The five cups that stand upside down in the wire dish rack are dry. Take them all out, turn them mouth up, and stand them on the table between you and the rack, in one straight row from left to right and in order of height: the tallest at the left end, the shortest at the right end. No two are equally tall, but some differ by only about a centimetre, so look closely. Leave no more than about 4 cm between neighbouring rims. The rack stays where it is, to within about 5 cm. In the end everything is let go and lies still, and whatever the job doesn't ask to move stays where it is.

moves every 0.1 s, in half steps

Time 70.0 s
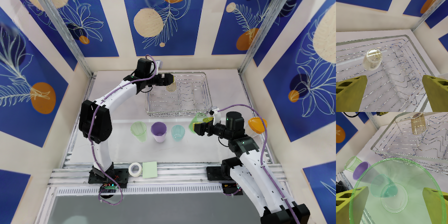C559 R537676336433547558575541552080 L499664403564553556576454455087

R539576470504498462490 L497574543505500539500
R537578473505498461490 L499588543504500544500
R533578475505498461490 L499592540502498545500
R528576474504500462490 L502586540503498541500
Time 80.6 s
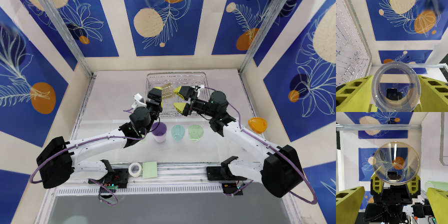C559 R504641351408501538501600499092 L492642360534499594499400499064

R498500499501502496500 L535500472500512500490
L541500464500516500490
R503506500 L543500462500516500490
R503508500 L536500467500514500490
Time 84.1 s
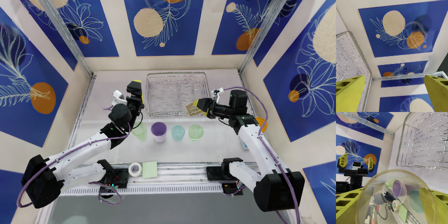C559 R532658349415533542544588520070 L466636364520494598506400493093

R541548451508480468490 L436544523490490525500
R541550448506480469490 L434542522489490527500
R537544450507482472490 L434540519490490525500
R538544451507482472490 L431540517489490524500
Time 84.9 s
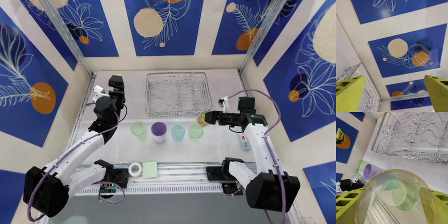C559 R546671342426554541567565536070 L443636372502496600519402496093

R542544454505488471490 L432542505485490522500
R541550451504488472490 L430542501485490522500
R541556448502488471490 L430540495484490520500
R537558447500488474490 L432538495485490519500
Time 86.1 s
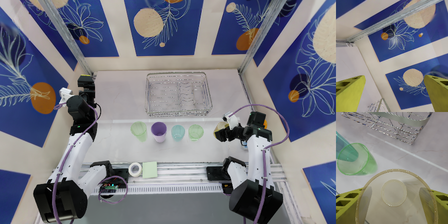C559 R568689333459576551584510553070 L402636369470498596537408510093

R486536489499494489490 L468538485484498510500
R483532492498496493490 L477538487484498508500
R486528492495500496490 L483538489485500506500
R490526490493504499490 L487538490486502504500
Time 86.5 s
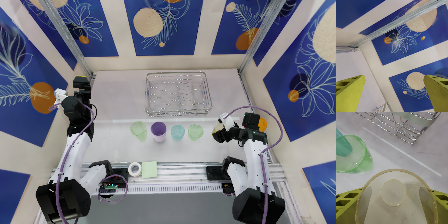C559 R567692334464577553582499558070 L397636368467499594539409513093

R489524491492504501490 L487534490488500506500
R485526490490504503490 L489534491488500506500
R481526492490504503490 L489534491488500506500
R482526494490504503490 L487534490486500504500
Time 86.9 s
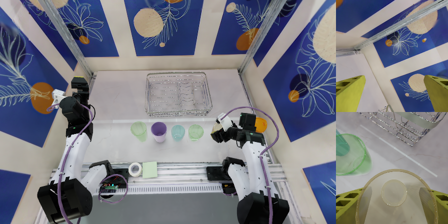C559 R566693334466577554581495559070 L395636367466499594540409514093

R489524491491506505490 L492534491488502503500
R493522489489508507490 L498534493488502503500
R496522486489506507490 L504532495489504501500
R492520484488504509490 L504532495489504501500
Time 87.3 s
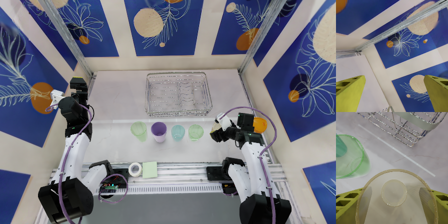C559 R565693336468577555581492558070 L393637367464500593540410515093

R491520483488504509490 L504532495489504501500
R491520483488504509490 L504532495489504501500
R492516484489502507490 L504530495492502501500
R494510488491500505490 L502524497492502501500
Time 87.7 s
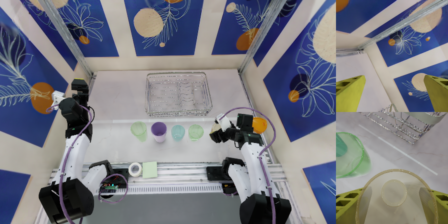C559 R565695335468578554582495557070 L393639366466502594541410517093

R495506491493500505490 L501512498
R495506491493500505490
R495504491495500503490
R495504493 L498496499
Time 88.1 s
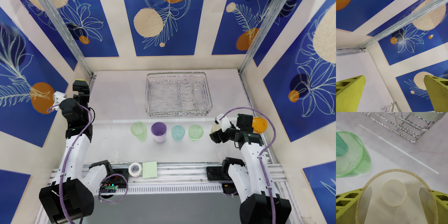C559 R565695334467579552583497556070 L394641366466505594542411520093

R497502495 L498496499
R497502498
hold
hold
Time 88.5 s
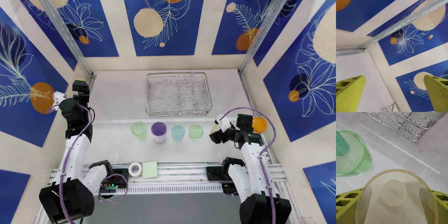C559 R565696333467579552583498556070 L394641366466505594542411519093

hold
hold
hold
R493508502
R486518504
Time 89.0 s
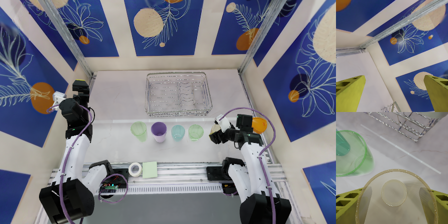C559 R564697333466579550582499557070 L394641366466505594542411519093

R480530510
R481534521507502495490
R495532526509506492490
R506528531512508491490
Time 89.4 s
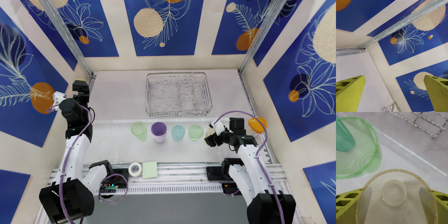C559 R558703331462580547580502560070 L394641366466505594542411519093

R516520531512510491490
R515514530511510493490
R515504527511508493490
R515498527511506493490
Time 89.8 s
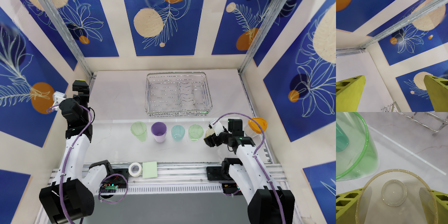C559 R559706332463579549581502559070 L394641366466505594542411519093

R513496523509506492490
R512496520507506491490
R514496518506506492490
R513496516506506492490
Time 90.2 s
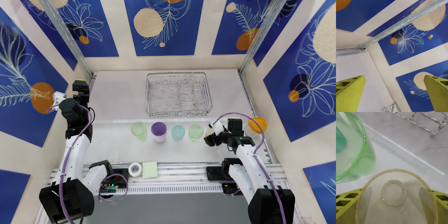C559 R559706333464579550581500558070 L394641366466505594542411519093

R512496514507504495490
R509496512505504497490
R505498507502502497517
R503500502501500498517
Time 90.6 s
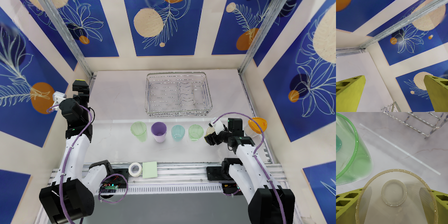C559 R560706335467578552582497557078 L394641366466505594542411519093

R502500501500500500516
hold
hold
hold
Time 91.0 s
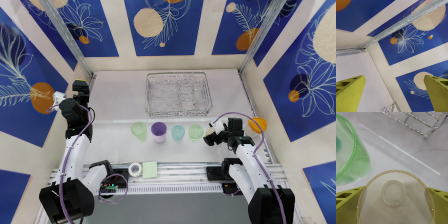C559 R560706335467578553582497557086 L394641366466505594542411519093

R502494494
R504488488
R510468480
R512452471
R510418472
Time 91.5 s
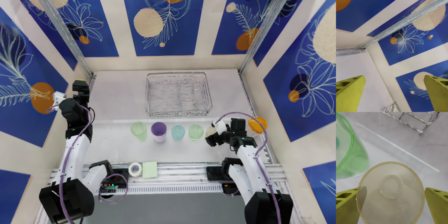C559 R564703334470579553584496554086 L394641366466505594542411519093

R501398470500492503500
R495386468498490503500
R490384464493490505500
R489390463491492505500
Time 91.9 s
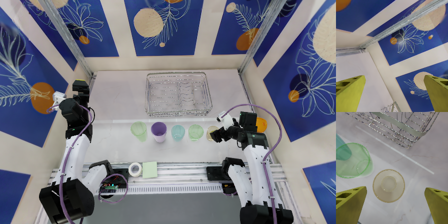C559 R565683333471577557584492554086 L394641366466505594542411519093

R487396462491492505500
R487426462488492506500
R489450466487492507500
R488478470488494506500
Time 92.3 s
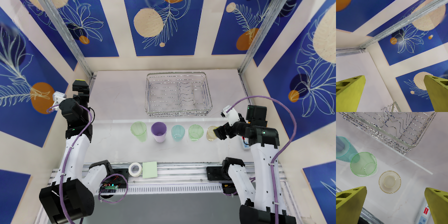C559 R566671331471578556584493554086 L394641366466505594542411519093

R487488474491494505500
R486492479493492505500
R488488486496494505500
R489486489499494504500
